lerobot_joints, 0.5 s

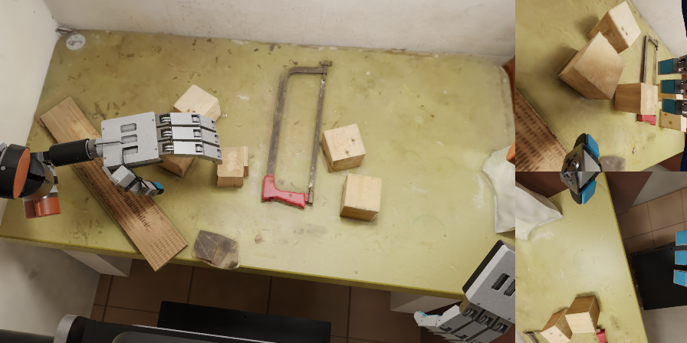R joints 19 85 73 67 -158 -98 -18, 272 -482 152, 55 0 -84, 48 -82 32, 141, tips -102 -34 150, -164 -200 127, -134 -219 125, -105 -236 123. L joints -12 94 106 -90 -111 -110 -12, 442 181 99, 11 -21 -97, 70 -68 23, 120, tips -103 43 146, -144 186 138, -114 200 137, -81 211 137. Camera 62 -55 1167, 35 4 -93, 12 -99 0
{"right_j1.pos": 19.3, "right_j2.pos": 84.9, "right_j3.pos": 72.5, "right_j4.pos": 67.2, "right_j5.pos": -157.9, "right_j6.pos": -98.5, "right_j7.pos": -17.8, "right_grip.pos": 100, "right_thumb_x.pos": -101.5, "right_thumb_y.pos": -33.7, "right_thumb_z.pos": 149.5, "right_index_x.pos": -163.8, "right_index_y.pos": -200.4, "right_index_z.pos": 127.0, "right_middle_x.pos": -134.5, "right_middle_y.pos": -218.6, "right_middle_z.pos": 124.8, "right_ring_x.pos": -104.8, "right_ring_y.pos": -236.1, "right_ring_z.pos": 123.2, "left_j1.pos": -12.1, "left_j2.pos": 94.1, "left_j3.pos": 106.2, "left_j4.pos": -89.8, "left_j5.pos": -111.1, "left_j6.pos": -109.7, "left_j7.pos": -12.4, "left_grip.pos": 83, "left_thumb_x.pos": -103.0, "left_thumb_y.pos": 42.5, "left_thumb_z.pos": 145.6, "left_index_x.pos": -144.4, "left_index_y.pos": 185.8, "left_index_z.pos": 137.5, "left_middle_x.pos": -113.6, "left_middle_y.pos": 200.0, "left_middle_z.pos": 137.1, "left_ring_x.pos": -81.0, "left_ring_y.pos": 210.6, "left_ring_z.pos": 136.6}

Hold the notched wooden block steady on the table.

{"right_j1.pos": 19.3, "right_j2.pos": 84.9, "right_j3.pos": 72.5, "right_j4.pos": 67.2, "right_j5.pos": -157.9, "right_j6.pos": -98.5, "right_j7.pos": -17.8, "right_grip.pos": 100, "right_thumb_x.pos": -101.5, "right_thumb_y.pos": -33.7, "right_thumb_z.pos": 149.5, "right_index_x.pos": -163.8, "right_index_y.pos": -200.4, "right_index_z.pos": 127.0, "right_middle_x.pos": -134.6, "right_middle_y.pos": -218.7, "right_middle_z.pos": 124.7, "right_ring_x.pos": -105.3, "right_ring_y.pos": -236.7, "right_ring_z.pos": 122.7, "left_j1.pos": -9.0, "left_j2.pos": 93.2, "left_j3.pos": 104.4, "left_j4.pos": -90.7, "left_j5.pos": -111.4, "left_j6.pos": -109.4, "left_j7.pos": -8.3, "left_grip.pos": 88, "left_thumb_x.pos": -103.1, "left_thumb_y.pos": 41.3, "left_thumb_z.pos": 145.9, "left_index_x.pos": -146.7, "left_index_y.pos": 189.2, "left_index_z.pos": 136.0, "left_middle_x.pos": -115.7, "left_middle_y.pos": 203.6, "left_middle_z.pos": 135.8, "left_ring_x.pos": -83.1, "left_ring_y.pos": 214.5, "left_ring_z.pos": 135.5}
